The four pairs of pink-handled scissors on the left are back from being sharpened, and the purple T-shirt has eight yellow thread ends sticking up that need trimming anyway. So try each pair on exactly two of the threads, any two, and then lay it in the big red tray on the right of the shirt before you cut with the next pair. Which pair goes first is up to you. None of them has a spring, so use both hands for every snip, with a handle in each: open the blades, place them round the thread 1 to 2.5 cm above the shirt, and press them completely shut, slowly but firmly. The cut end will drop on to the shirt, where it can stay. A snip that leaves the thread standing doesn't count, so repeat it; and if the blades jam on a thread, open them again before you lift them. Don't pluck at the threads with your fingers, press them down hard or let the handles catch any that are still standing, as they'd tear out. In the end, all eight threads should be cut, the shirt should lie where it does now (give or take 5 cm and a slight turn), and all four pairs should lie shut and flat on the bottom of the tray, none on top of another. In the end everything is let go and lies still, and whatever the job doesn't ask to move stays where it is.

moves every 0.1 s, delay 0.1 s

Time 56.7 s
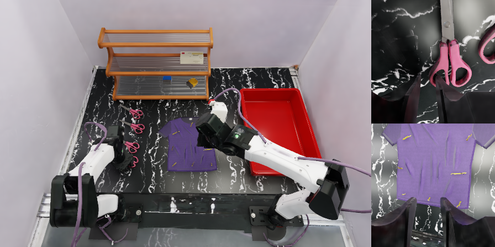C559 R521691352477572565597521511033 L440736338486598516558495581017

L499501501500500501487
L499501501500500501494
L499501501500500501494
L499501501500500501495
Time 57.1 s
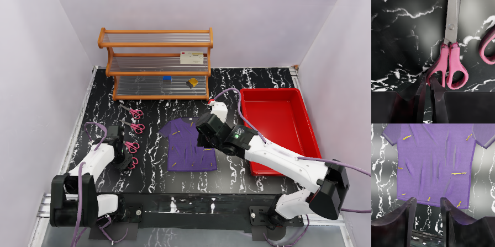C559 R521691352477572565597521511033 L440736338486598516558495581006

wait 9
R499501497500501501500 L499495501
R497502494 L499489501
R495504489500501502500 L499479501
R494505486500502503500 L499469501
R494508483500502503500 L503456501501503500495
R494511480499503503500 L507449497501507500495
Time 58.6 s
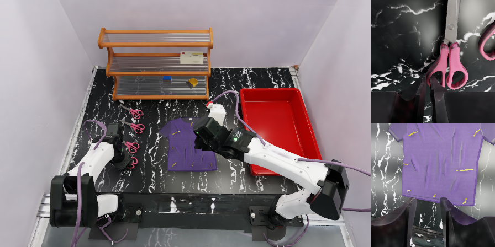C559 R518690349474571565596524512033 L440732338485598514559497581006

R498513486499503502500 L507459494500506500495
R496514484499504502494 L513466485498512500495
R495514482499505503494 L517473478496517500495
R490515474499505504494 L524477474496523500495
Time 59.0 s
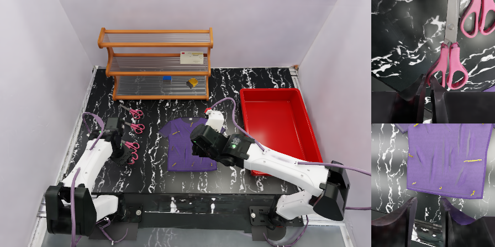C559 R515692343473571565596527511030 L443722337486598516564496576006

R487517469499505505500 L527478476498525499495
R487518467499506506500 L528483476498526499495
R486519466499507507500 L528487476497526498495
R486519465500507507500 L528489477497526498495
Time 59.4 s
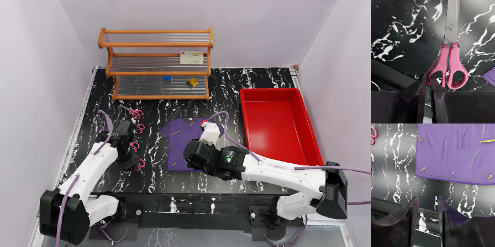C559 R509695332469571564594532510026 L451719330489598515582500558006

R485520466500508507500 L529489478497525497495
R485522467500508507494 L530490478497525496495
R485524468499509506494 L530490478497525496495
R486528471499509504494 L530491478497525496495
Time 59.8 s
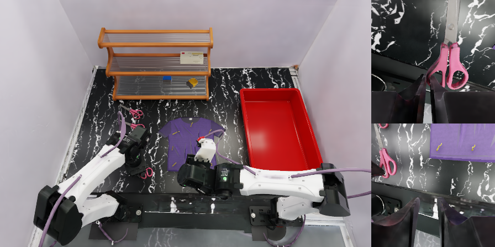C559 R503697319464568564591541508023 L459719323492599514594503534006

R486528474499508504500 L531492478497525496495
R487529481500508503500 L530494479496525496495
R487527487501507503500 L529495481496523496495
R491523495501506501500 L522495487497516496495
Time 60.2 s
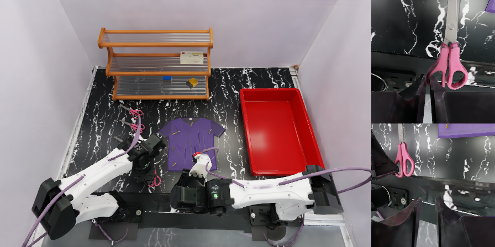C559 R497702309462567563589546504019 L467719316496599512600503508006

R492523500502505500500 L521495490498514496495
R493521504502504500500 L520494493498512495495
R493521504502503500500 L521494493498512495495
R496518504502502499500 L517493496499509495495
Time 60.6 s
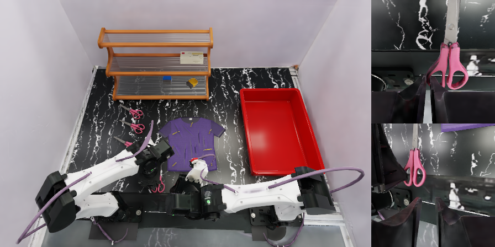C559 R493706308462567564587549501019 L471720312497600509600504493006

R499518505502502498500 L516493496499508495495
R500519506502502497500 L514493497499507495495
R501522507502502496500 L515494496499508495495
R501523508502502495500 L515494496499507495495
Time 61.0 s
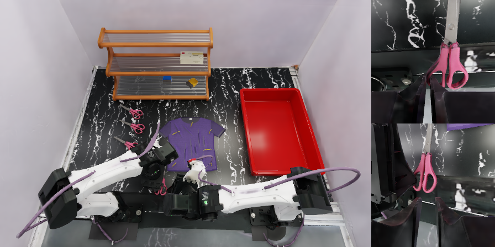C559 R491707308461566564586551501019 L473721311498600508599504486006

R502522508502502495500 L515493496499507495495
R502521509502502496500 L515493496499507495495
R503519508502502496500 L513493498499506495495
R504517508502502496500 L511492499499504495495
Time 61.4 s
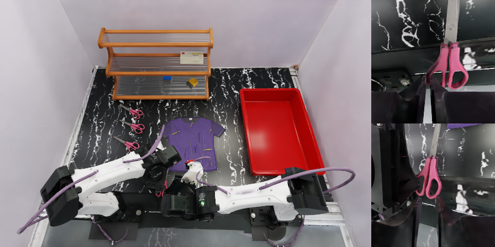C559 R489709308461566564586551501019 L475722309498600508598503481006

R506517508502501495500 L510492500499502495495
R508517508502501495500 L509491500499502495495
R508517508502501495500 L509491500499502495495
R509517508502501494500 L508491500499502495495
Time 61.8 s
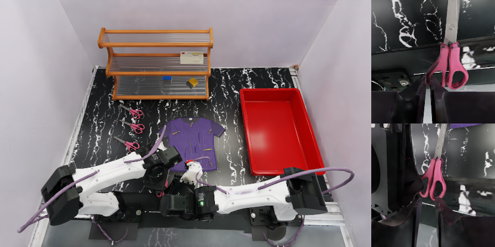C559 R488709308460565565585552500019 L476722309499600507598503479006

R509516507502501494500 L507492501500501496495
R506511505502501495500 L504495500
R503505502 L501497500
hold
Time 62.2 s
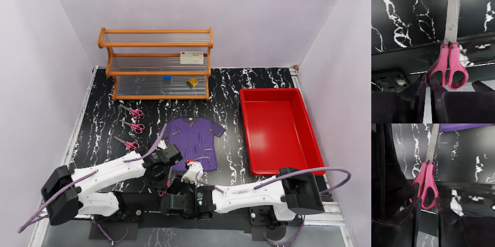C559 R490713309464566566588548500019 L478720309502600507598499478006

hold
hold
hold
hold
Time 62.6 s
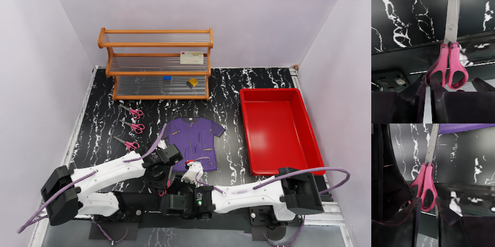C559 R490713310464566566588547500019 L478720309503600507598499478006

hold
hold
hold
hold
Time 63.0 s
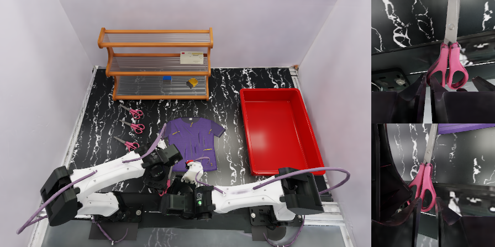C559 R491713310465566566588547500019 L478720309503600508598499478006

R499498500
R499498500
R499498500
R498498501
R498497502502500500500
R498497502
R498497503503501500500
R498497503
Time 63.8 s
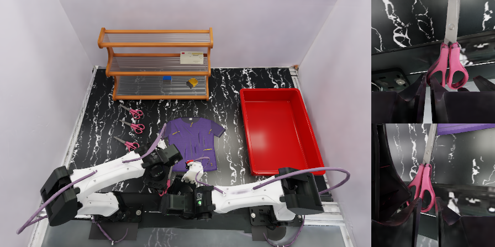C559 R491713310465566567589546500019 L478720309503600508598499478006

R498497502
R498498502
R499498501
R499498501
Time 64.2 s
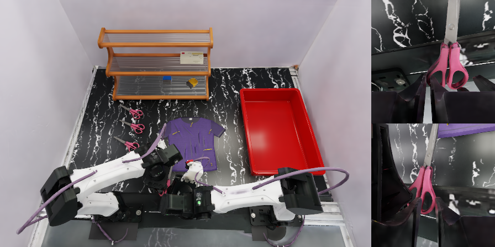C559 R491713311466565568589546500019 L478720309503600508598499478006

hold
hold
hold
hold
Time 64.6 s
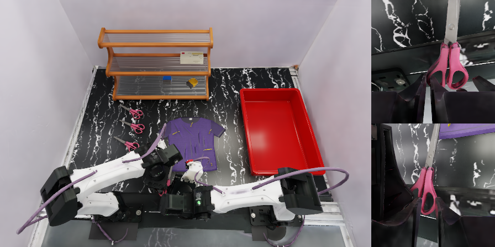C559 R491712311466564569589546500019 L478720309503600508598499478006

hold
R500502500
R500502500
R500504500500500499500
R500506500500500498500
R500509499
R500510500500500497500
R501510500
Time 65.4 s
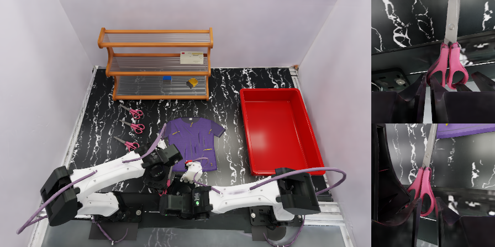C559 R491714311468565569590544500019 L478720309503600508598499478006

R501509500500500497500
R501507499
R500506500
R499506501500500498500
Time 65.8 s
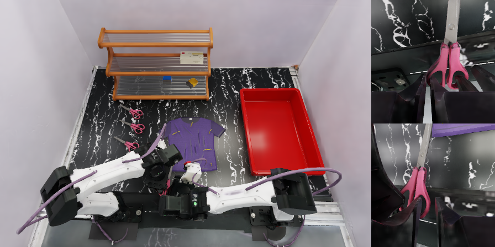C559 R491717311469566569591542500019 L478720309503600508598499478006

R499505502
R498505503
R499503502
hold
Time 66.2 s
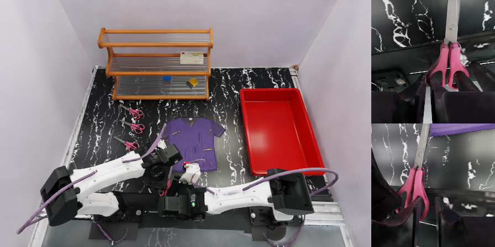C559 R491719311470566569591540500019 L478720309503600508598499478006

hold
hold
R499500501500499500481
R499500501500500500481
R500500501500500500489
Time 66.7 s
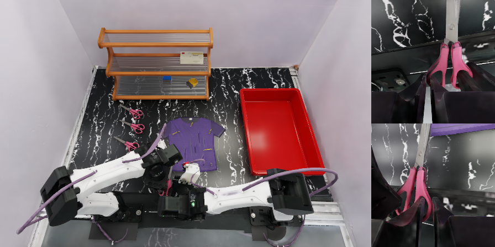C559 R490719311470566569592540501011 L478720309503600508598499478006

R500500501500500500491
R501500501500500500491
R501500501500500500491
L499501500500500500514
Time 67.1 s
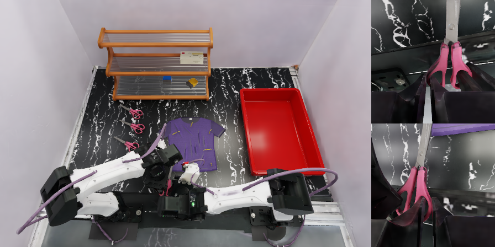C559 R490719311470566569592540502010 L478720309503600508598499478006

L499501500499500500508
L498503500499500501507
L498504499498500502500
R500500497 L498506499498500503500
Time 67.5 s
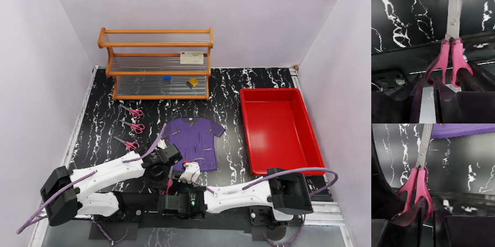C559 R491719312470566569592540501010 L478720309503600508598498478014

R500501497 L497507499497500504500
R500501497 L498507499498501503500
R500501498 L498506500499501501500
L499504501500503497500
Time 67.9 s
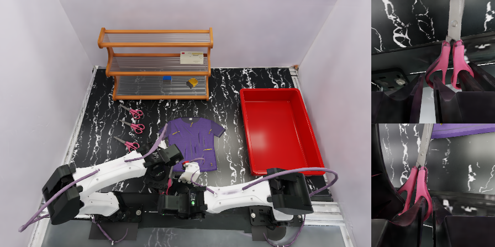C559 R491719312470566569592540501010 L478720309502600506598500478014

L498504501501504495500
L499504501501505493500
L499504501502505492500
L500505501502505492500
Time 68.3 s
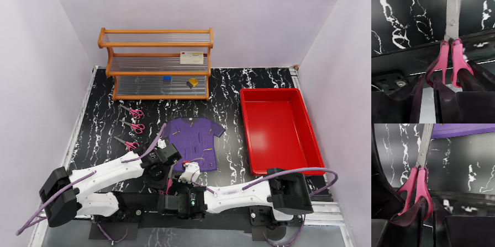C559 R490719312470566569592540501010 L478720310506600507597496475014

L501506502502505491500
L501506502502505491500
L502506502502505491500
L502505502501504493500
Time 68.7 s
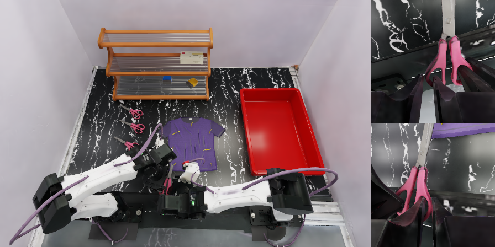C559 R490719312470566569592540501010 L478720310515599509595488472014

L502506501501503496500
L501506501500502498500
L501507500
L500507500
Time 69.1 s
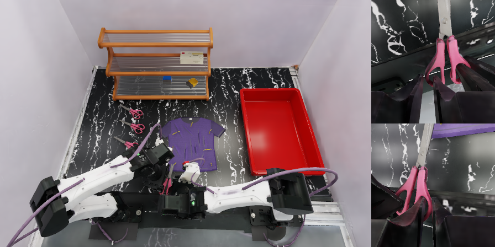C559 R491719312470566569592540501010 L479720310519598509594485469014

L500506500
L500503501
hold
hold
